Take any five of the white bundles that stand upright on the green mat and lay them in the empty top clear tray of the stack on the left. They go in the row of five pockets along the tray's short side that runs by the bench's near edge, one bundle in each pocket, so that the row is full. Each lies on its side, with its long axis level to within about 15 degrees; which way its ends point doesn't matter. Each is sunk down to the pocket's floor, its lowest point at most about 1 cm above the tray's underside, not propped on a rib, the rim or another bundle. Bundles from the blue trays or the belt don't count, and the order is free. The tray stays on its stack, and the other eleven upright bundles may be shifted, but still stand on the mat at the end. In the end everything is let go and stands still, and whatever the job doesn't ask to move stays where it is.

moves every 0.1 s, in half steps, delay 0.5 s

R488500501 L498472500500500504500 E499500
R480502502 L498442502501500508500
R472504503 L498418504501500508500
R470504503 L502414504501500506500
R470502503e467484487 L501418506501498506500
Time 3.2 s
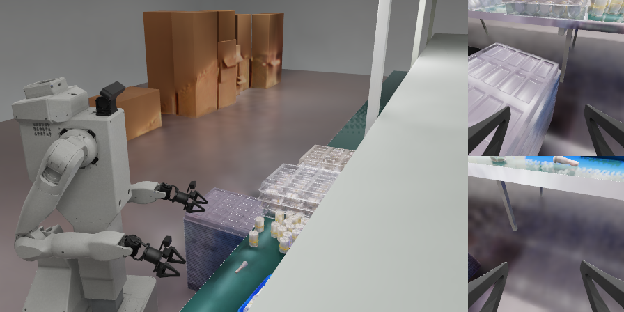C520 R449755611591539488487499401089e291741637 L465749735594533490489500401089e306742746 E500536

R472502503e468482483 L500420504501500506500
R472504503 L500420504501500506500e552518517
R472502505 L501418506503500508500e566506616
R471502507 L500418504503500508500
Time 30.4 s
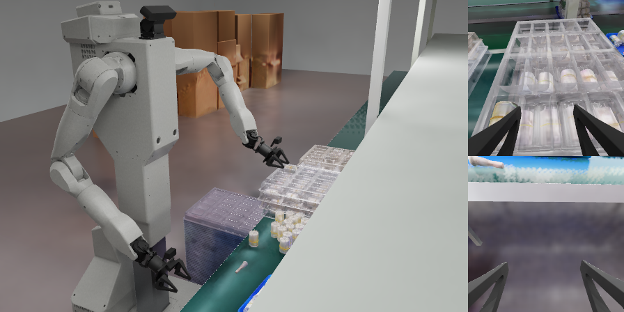C520 R453756586582540458454499411089e335666651 L562696737576548457449503414063e476592822 E500536

L484486439503504507500
L483492440510504511500e508524485
L478492426509504515500e513532481
L477494438503504512500
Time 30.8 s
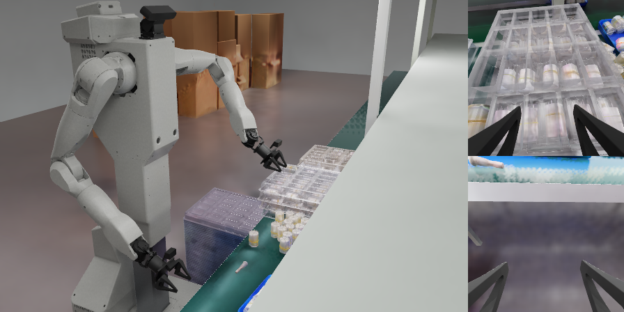C520 R453756586582540458454499411089e335666651 L558696727571558459447505415063e478594820 E500536

L462510438505506515500
L467510440509504515500
L476496430511504515500
L487486435502506508500
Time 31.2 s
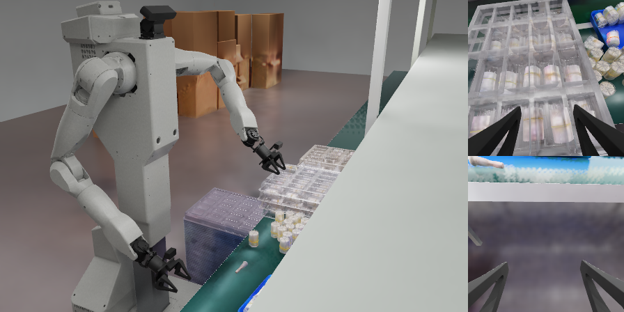C520 R453756586582540458454499411089e335666651 L558693716567564461445506416063e480598817 E500536

L487486435502504508500
L484496439508502512500
L478500426509504514500
L486492433502506508500
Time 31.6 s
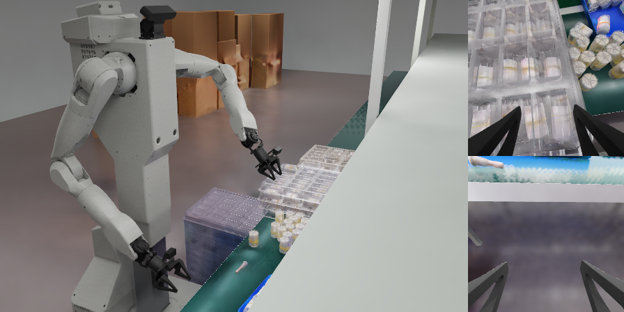C520 R453756586582540458454499411089e335666651 L549698706557575466443506418063e483604813 E500536

L487494440503504507500
L483500441509502509500e515542457
L481504427509504514500e517552443
L481500436501504511500
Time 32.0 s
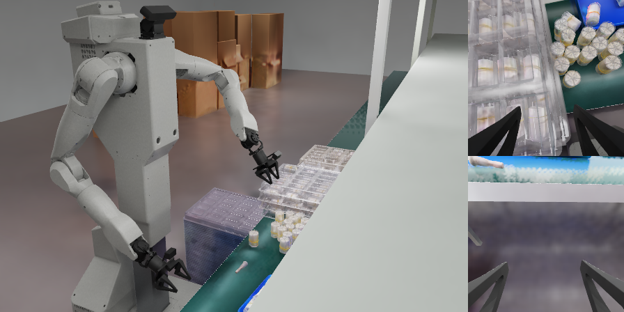C520 R453756586582540458454499411089e335666651 L545700695549581468440505420063e488610807 E500536

L472510445503504512500
L477512447510504511500
L478512431510504513500
L483498435502504508500
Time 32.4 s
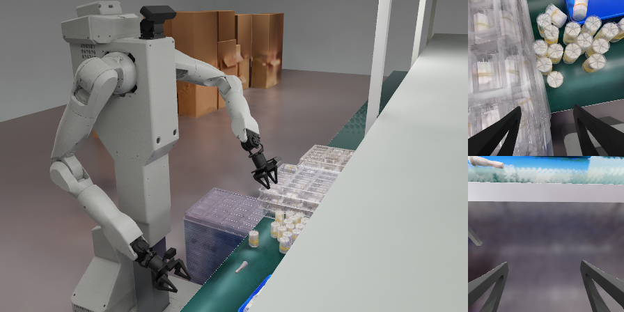C520 R453756586582540458454499411089e335666651 L543699684544585472438506421063e491617799 E500536

L484496437502504508500
L484504443508504512500
L483508431511504515500
L483498437504504509500e534498442
